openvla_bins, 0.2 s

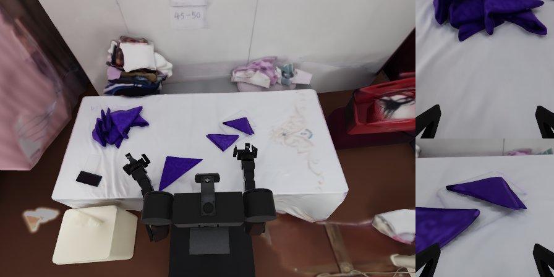R 230 51 1395, -1 -64 77, 100 -1 0, 99. L -442 133 1338, -41 -35 84, 82 -54 18, 99. Camera 1343, -2 -47 -88

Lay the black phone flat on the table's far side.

128 128 128 128 128 128 252 116 133 126 126 126 119 253
